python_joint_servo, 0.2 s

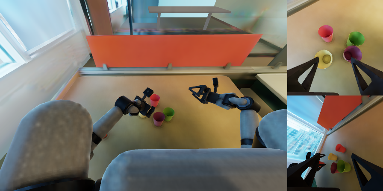R joints 11 22 29 -115 58 66 -32, 534 -240 230, 69 68 -25, 28 -57 -78, 89. L joints -1 35 -30 -127 19 56 -7, 488 31 145, 50 -47 -73, -69 -72 0, 89. Torso joints 698. Base. Camera 64 61 683, 70 -1 -72, -1 -100 0
right.servo_j([0.196, 0.386, 0.498, -2.003, 1.010, 1.150, -0.562])
right.gripper.move(0.089)
left.servo_j([-0.019, 0.605, -0.525, -2.210, 0.326, 0.980, -0.120])
left.gripper.move(0.089)
torso.move(0.698)
base.move(0.000, 0.000, 0.000)

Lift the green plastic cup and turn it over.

right.servo_j([0.189, 0.372, 0.507, -1.950, 1.044, 1.155, -0.607])
left.servo_j([-0.054, 0.569, -0.602, -2.160, 0.288, 0.964, -0.146])
